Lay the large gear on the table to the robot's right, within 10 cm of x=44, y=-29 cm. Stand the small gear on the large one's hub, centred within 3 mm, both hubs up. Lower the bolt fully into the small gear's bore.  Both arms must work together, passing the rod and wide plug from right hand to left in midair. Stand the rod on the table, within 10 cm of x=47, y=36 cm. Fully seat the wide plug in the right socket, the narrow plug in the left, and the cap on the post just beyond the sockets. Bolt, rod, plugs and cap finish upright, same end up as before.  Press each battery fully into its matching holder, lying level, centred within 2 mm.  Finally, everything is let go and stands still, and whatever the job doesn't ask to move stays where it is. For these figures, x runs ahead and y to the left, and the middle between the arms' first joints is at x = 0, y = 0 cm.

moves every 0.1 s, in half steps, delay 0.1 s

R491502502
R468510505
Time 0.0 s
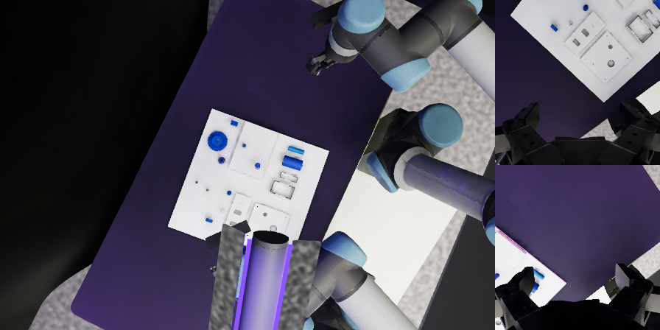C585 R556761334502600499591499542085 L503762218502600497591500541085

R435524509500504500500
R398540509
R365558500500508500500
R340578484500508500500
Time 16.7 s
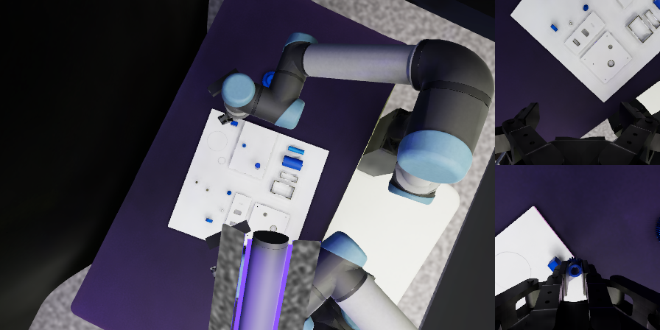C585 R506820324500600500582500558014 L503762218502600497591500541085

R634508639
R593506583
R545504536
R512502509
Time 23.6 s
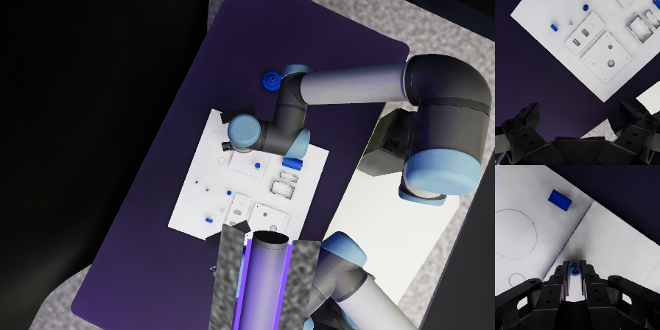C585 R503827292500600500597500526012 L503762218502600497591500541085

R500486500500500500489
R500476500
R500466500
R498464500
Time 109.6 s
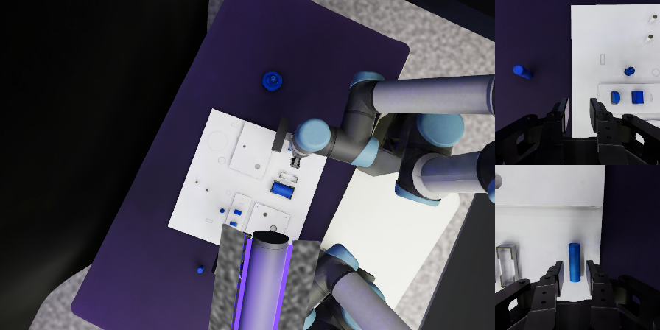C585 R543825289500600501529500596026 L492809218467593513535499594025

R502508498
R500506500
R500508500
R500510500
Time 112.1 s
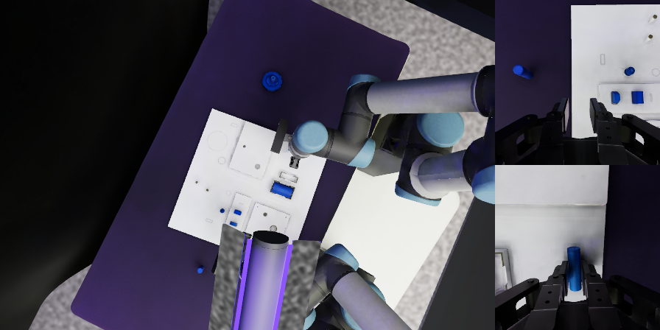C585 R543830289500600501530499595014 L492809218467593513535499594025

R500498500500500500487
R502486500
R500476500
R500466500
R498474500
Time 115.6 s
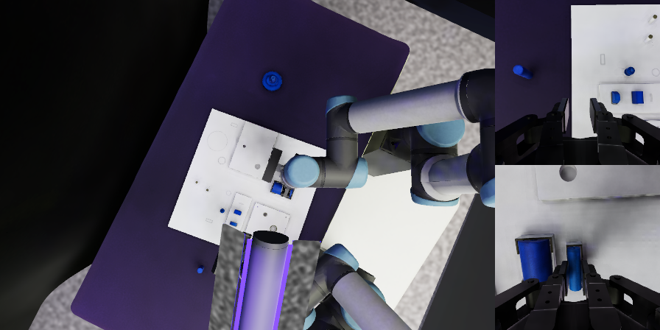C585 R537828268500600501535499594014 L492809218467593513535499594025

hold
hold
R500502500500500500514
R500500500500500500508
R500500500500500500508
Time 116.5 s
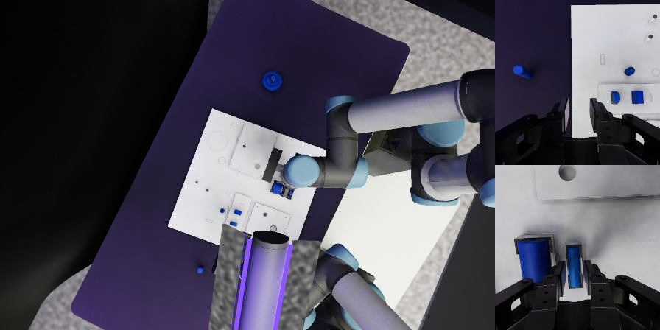C585 R537827268500600501535499594022 L492809218467593513535499594025

R498488500
hold
hold
R498502500500500500478
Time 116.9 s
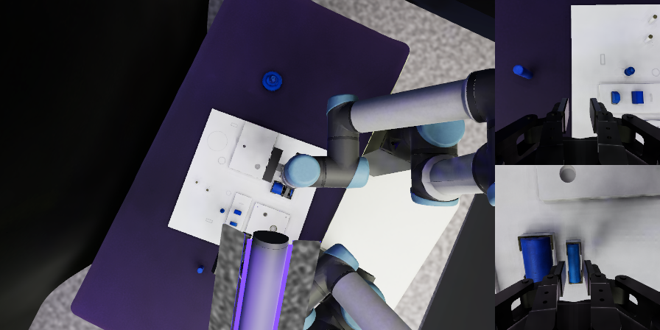C585 R537826268500600501535499594022 L492809218467593513535499594025

R498504500500500500478
R500510500500500500479
R500514500500500500493
R500514500
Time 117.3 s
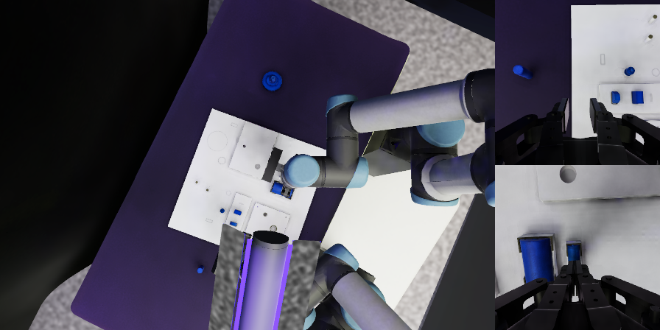C585 R537827268500600501535499594002 L492809218467593513535499594025

R500512500
R500508500
R500506500
hold
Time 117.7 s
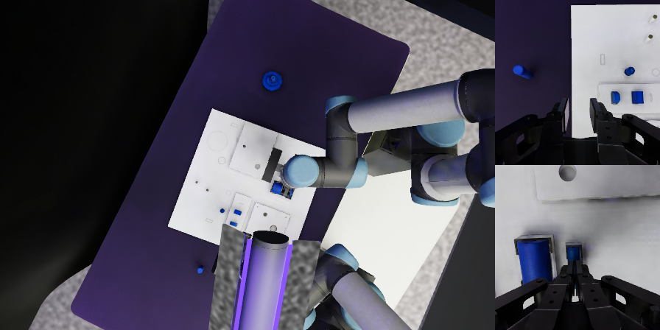C585 R537828268500600501535499594002 L492809218467593513535499594025

hold
R500490500
R500478500
R500468500
R498472500
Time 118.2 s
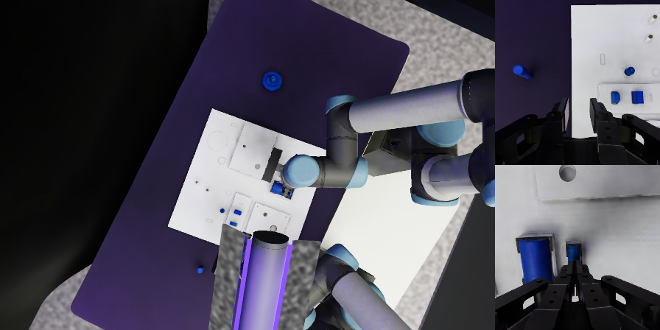C585 R537826268501600501535499594002 L492809218467593513535499594025

R498472500
R498470500
R498464500
R498462500
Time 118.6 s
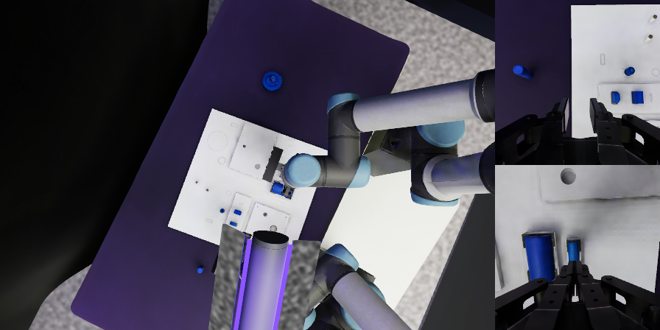C585 R537822268501600501535499594002 L492809218467593513535499594025

R498462500
R498464500
R498464500
R498464500
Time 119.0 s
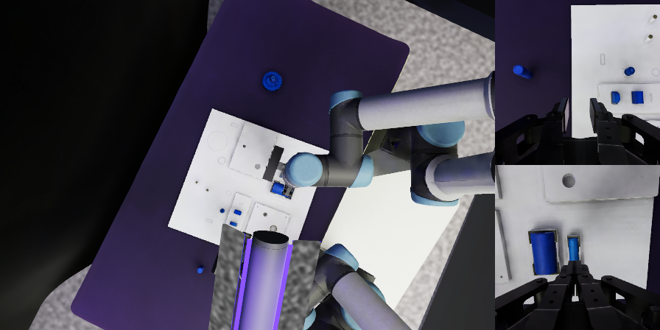C585 R537815268501600501535499594002 L492809218467593513535499594025

R498470500
R496472499500500502537
R498472500500500502537
R498478500500500502537
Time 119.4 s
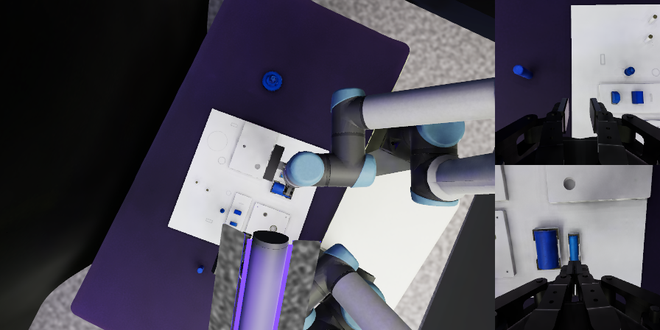C585 R537810268500600501535499594013 L492809218467593513535499594025

R498488500500500500526
R498496500500500500514
hold
hold
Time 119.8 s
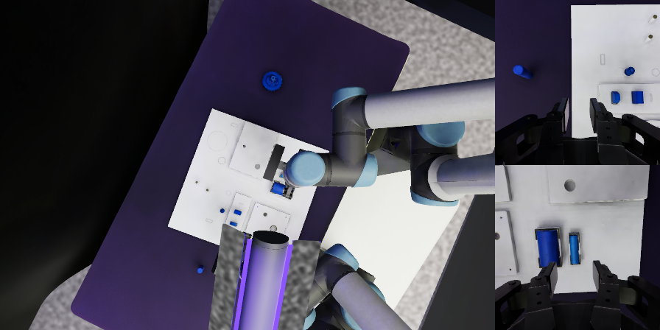C585 R537809268500600501535499594039 L492809218467593513535499594025

hold
hold
hold
hold
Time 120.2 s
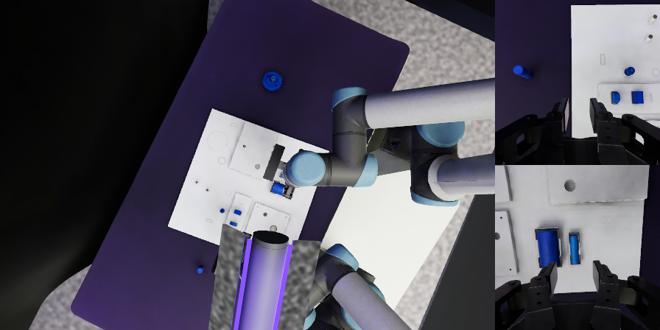C585 R537809268500600501535499594039 L492809218467593513535499594025

hold
hold
hold
hold
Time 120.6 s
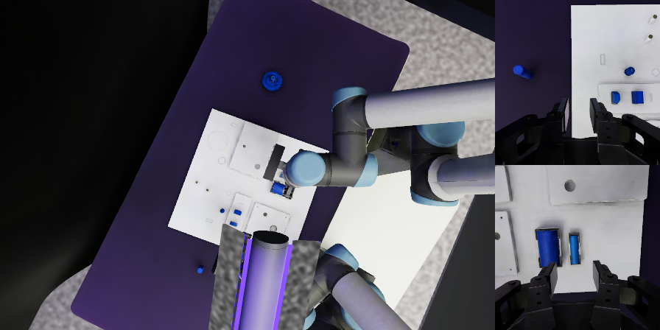C585 R537809268500600501535499594039 L492809218467593513535499594025

hold
hold
hold
hold
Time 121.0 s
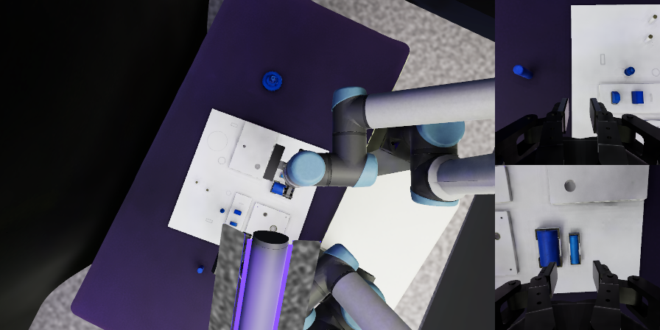C585 R537809268500600501535499594039 L492809218467593513535499594025

done
